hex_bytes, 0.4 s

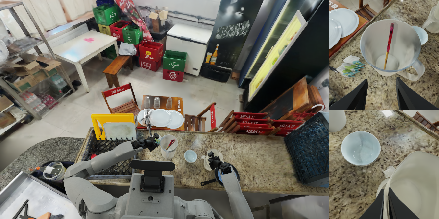R 420 1235 473, -28 74 61, 83 -13 54, 7. L -29 1121 562, 61 68 41, 56 -1 -83, 40. Camera 1439, 2 77 64, 100 -3 0

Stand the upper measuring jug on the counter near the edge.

BA682B43A810809802FFF3A36204EA9B268E63E87F
